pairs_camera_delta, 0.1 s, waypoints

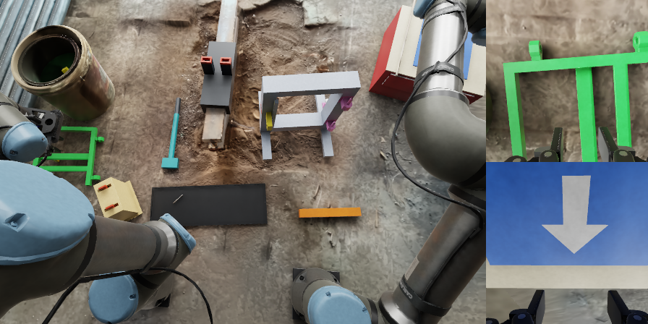R 678 -476 802, 20 -19 96, -94 -32 13, 60. L -582 -55 787, -10 27 96, 0 96 -28, 35. Camera 831, -4 -27 -96

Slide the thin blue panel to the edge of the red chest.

R: position x=+0 y=+3 z=+9 rotation rx=-0.4 ry=+0.1 rz=-0.3 grip=+1 | L: position x=-34 y=+18 z=+11 rotation rx=-0.6 ry=-3.1 rz=-2.7 grip=+1
